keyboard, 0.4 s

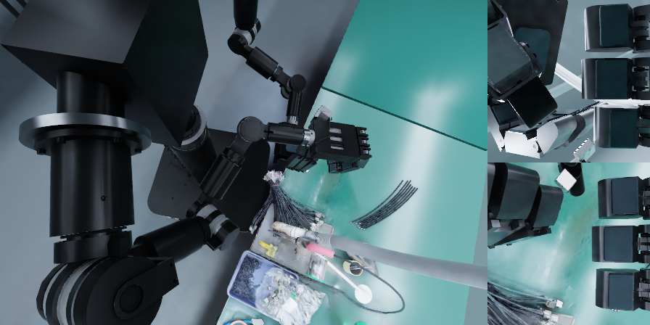R 272 690 283, -12 99 2, -73 -10 68, 22, tips -111 -69 128, -96 -95 121, -72 -113 124, -50 -132 117. L 258 724 268, 58 -75 -33, -62 -14 -77, 8, tips -112 72 126, -91 89 117, -63 101 116, -40 119 108. Base. Camera 920, 0 95 32, 100 0 0

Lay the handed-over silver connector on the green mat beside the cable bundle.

R> a10 r17 s17 q1 z5 index -3 -5 3 middle -4 -5 3 ring -3 -5 2 L> f7 w14 j1 x1 B 0 0 0.1
